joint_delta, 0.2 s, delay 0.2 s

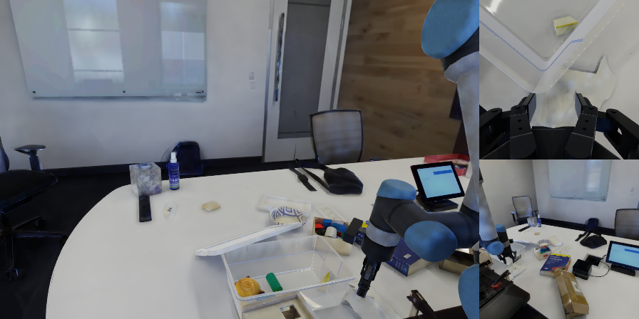R joints -191 -59 148 -182 -87 -50, 357 84 88, 6 5 -100, 63 -77 0, 50. Camera -142 603 661, 90 -28 -34, -29 -96 4

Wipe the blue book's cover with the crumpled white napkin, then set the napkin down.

R489549507427520491499
